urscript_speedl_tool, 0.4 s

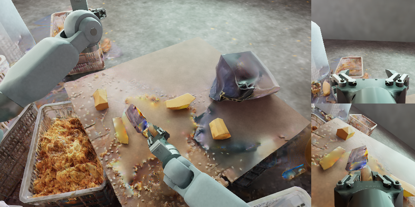R -18 759 502, -32 43 84, 71 -48 51, 27. L -262 383 788, -23 29 93, 97 0 24, 93. Camera 866, 0 76 65, 100 0 0

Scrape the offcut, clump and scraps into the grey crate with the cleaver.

speedl(in_tool([-0.030, -0.017, 0.016, 0.01, -0.07, -0.01]), a=5) # right
rq_move(255) # right
speedl(in_tool([0.000, 0.000, 0.000, 0.00, 0.00, 0.00]), a=5) # left
rq_move(19) # left
